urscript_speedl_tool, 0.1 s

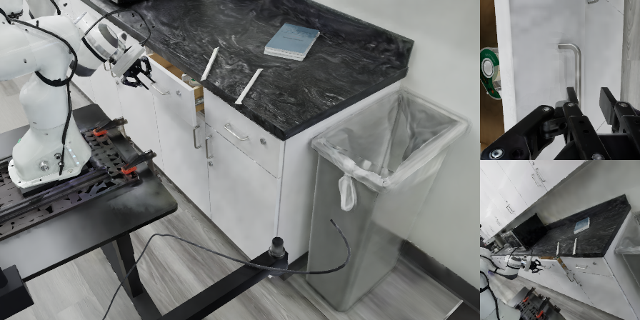R -350 857 1465, 52 83 20, -67 54 -50, 29. Camera 762, 0 65 76, 100 0 0

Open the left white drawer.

speedl(in_tool([0.000, 0.000, 0.000, 0.02, -0.04, -0.06]), a=5)
rq_move(168)
